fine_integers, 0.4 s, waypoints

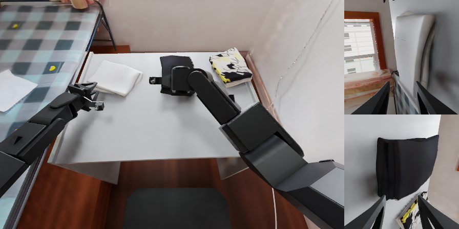R 642 -2 109, 66 -1 -75, 75 -1 66, 49. L 636 349 75, 89 -32 -34, -31 12 -94, 39. Base. Camera 219 27 572, 50 0 -86, 0 -100 0
64151,-176,10926,18124,17897,6703,4900,63579,34928,7459,-12209,17495,-12278,3900,0,0,0

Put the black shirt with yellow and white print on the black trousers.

63387,-410,12367,18221,17825,6799,5022,63642,34897,7473,-12299,17407,-12286,3966,0,0,1
